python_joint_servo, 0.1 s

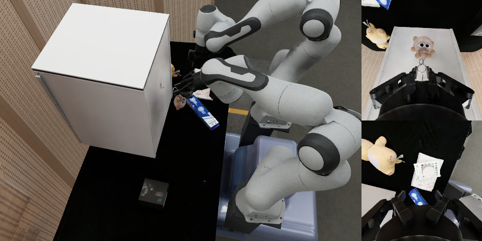R joints -5 -21 -9 -154 1 134 12, 381 -331 200, 1 7 -100, -95 -32 -3, 85. L joints -19 -27 -22 -149 58 149 42, 424 -35 350, 78 8 -62, -10 99 -1, 26. Camera 219 681 1317, 14 -50 -85, -97 -26 0
right.servo_j([-0.083, -0.359, -0.154, -2.691, 0.020, 2.334, 0.217])
right.gripper.move(0.085)
left.servo_j([-0.334, -0.465, -0.379, -2.595, 1.017, 2.596, 0.728])
left.gripper.move(0.026)

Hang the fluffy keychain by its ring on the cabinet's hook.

left.servo_j([-0.312, -0.491, -0.364, -2.596, 1.084, 2.627, 0.728])
left.gripper.move(0.016)
